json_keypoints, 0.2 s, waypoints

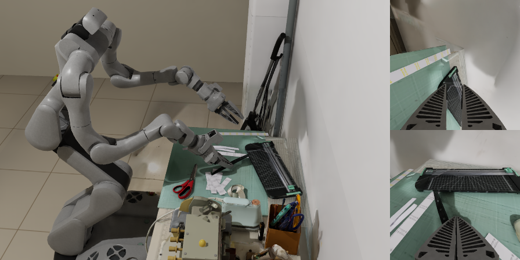R 572 -14 22, 68 25 -69, 34 -94 0, 0. L 597 218 124, 80 -22 -56, 55 -14 83, 33. Camera 571 -1553 1266, -9 82 -56, 99 10 0
{"right": {"points": [490.9, -43.2, 105.2, 568.7, -4.3, 21.9, 575.6, -23.1, 21.9]}, "left": {"points": [501.8, 244.7, 191.8, 611.8, 214.6, 146.0, 582.9, 222.2, 102.3]}}

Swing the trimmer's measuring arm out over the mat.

{"right": {"points": [475.8, -29.8, 105.4, 553.6, 9.2, 22.1, 560.5, -9.6, 22.1]}, "left": {"points": [502.0, 245.9, 192.9, 612.6, 216.3, 148.0, 583.2, 224.2, 103.1]}}
